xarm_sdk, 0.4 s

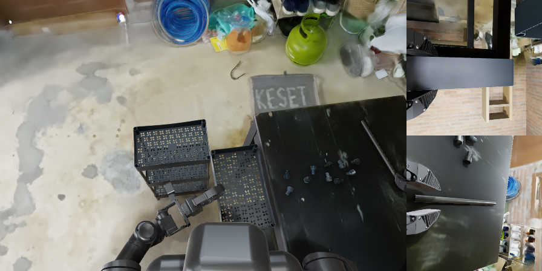R 351 -685 766, 77 28 -58, 31 -95 -4, 33. L 337 -30 710, 47 -88 0, 0 0 100, 50. Camera 51 35 1885, 40 0 -92, -3 -100 -1
right.set_servo_cartesian([350.9, -684.9, 765.5, -175.9, -54.7, 14.7])
right.set_gripper_position(298)
left.set_servo_cartesian([337.1, -30.1, 710.5, 90.2, 0.1, 28.0])
left.set_gripper_position(446)

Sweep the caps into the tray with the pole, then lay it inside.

right.set_servo_cartesian([350.0, -684.2, 761.7, -175.4, -54.4, 14.2])
right.set_gripper_position(310)
left.set_servo_cartesian([337.3, -32.9, 710.5, 90.1, 0.2, 28.0])
left.set_gripper_position(69)
